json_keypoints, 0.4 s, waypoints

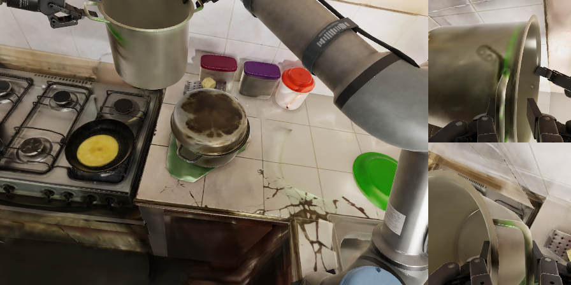R 789 -179 390, 34 46 -82, 18 -89 -42, 42. L 741 77 402, 21 -90 -37, 6 -37 93, 34. Camera 80 3 751, 52 -26 -81, -27 -95 13
{"right": {"points": [748.0, -233.7, 489.1, 783.2, -151.3, 403.4, 794.4, -206.8, 377.3]}, "left": {"points": [715.5, 185.1, 446.6, 743.1, 66.8, 427.2, 739.6, 86.5, 377.0]}}

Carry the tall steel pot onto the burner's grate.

{"right": {"points": [779.4, -141.1, 384.9, 829.2, -84.2, 291.1, 829.6, -104.2, 281.8]}, "left": {"points": [811.5, 274.1, 339.6, 830.5, 154.0, 320.8, 829.9, 174.2, 270.2]}}
